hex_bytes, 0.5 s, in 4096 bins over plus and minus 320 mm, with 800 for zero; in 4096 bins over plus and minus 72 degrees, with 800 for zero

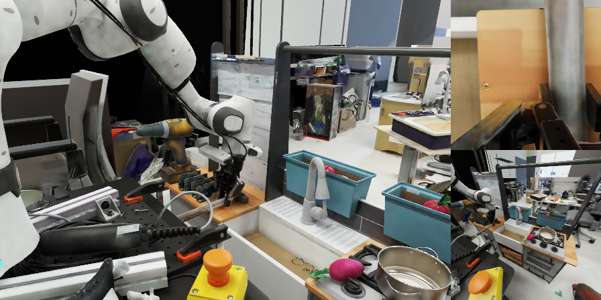R -5 497 958, -19 97 -14, -60 -1 80, 31. Camera 512, 0 31 95, 100 0 0

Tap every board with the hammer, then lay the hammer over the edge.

8048027FE800800800FFB
